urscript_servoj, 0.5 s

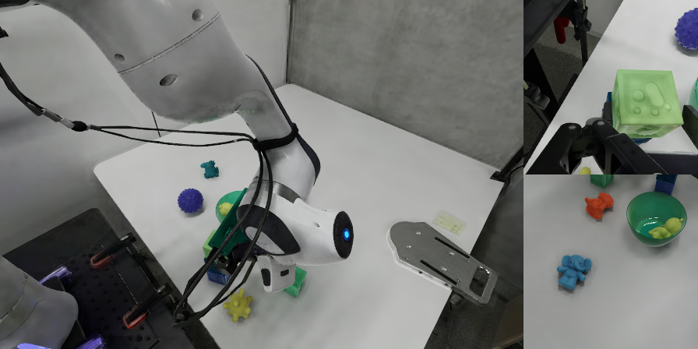R joints -18 31 -15 -127 40 112 6, 371 -106 150, -18 71 -69, 94 33 9, 68. Camera 191 -414 706, 52 52 -68, 71 -70 1
servoj([-0.3160, 0.5497, -0.2538, -2.2098, 0.6923, 1.9501, 0.1042])
rq_move(58)

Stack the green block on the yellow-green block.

servoj([-0.3246, 0.5192, -0.2645, -2.2028, 0.6603, 1.9494, 0.1304])
rq_move(0)
